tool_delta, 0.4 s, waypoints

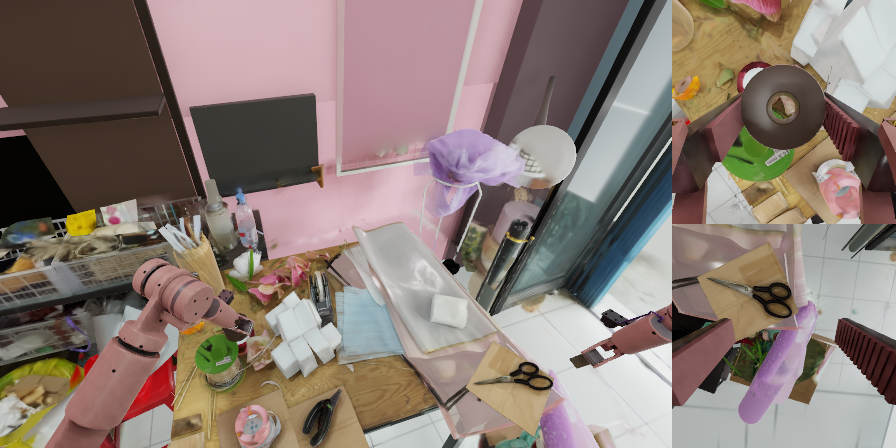R 524 631 344, -11 97 23, 91 0 41, 80. L -236 667 434, 11 93 35, 96 0 -29, 58. Base. Camera 823, 0 63 78, 100 0 0

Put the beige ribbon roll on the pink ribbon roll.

R500500500500500500501 L385581487488500531488 B500500500
